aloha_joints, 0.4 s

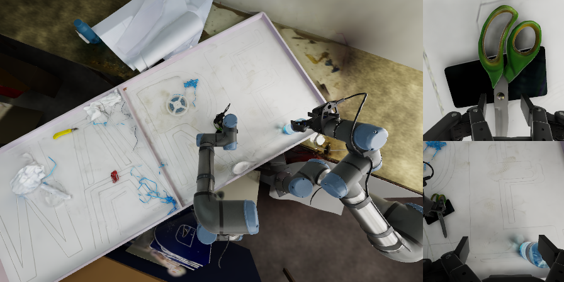R joints -72 -54 -112 -76 82 14, 375 -365 412, 48 1 -88, 1 -100 0, 87. L joints -114 -119 -97 -54 90 -46, 512 -72 36, -1 0 -100, 35 -94 0, 47. Camera 376 98 1149, 10 -4 -99, -41 -91 -1
[-1.995, -2.079, -1.693, -0.946, 1.577, -0.799, 0.54, -1.262, -0.944, -1.958, -1.327, 1.434, 0.247, 0.99]

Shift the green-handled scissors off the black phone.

[-1.995, -2.083, -1.704, -0.932, 1.577, -0.808, 0.55, -1.262, -0.944, -1.958, -1.327, 1.434, 0.247, 0.99]
